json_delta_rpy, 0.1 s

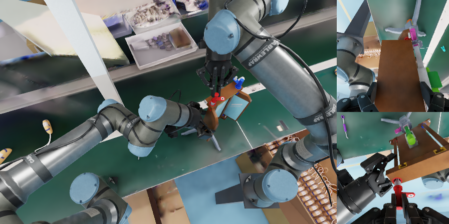R 266 -113 478, -55 -3 -83, 10 -99 -3, 14. L 225 -113 329, 17 -67 -72, 97 25 0, 80. Camera -80 39 1008, 46 1 -89, -1 -100 -2

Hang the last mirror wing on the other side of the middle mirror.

{"right": {"position": {"x": 0.1, "y": 0.2, "z": -0.9}, "grip": 0.00}, "left": {"grip": 0.46}}
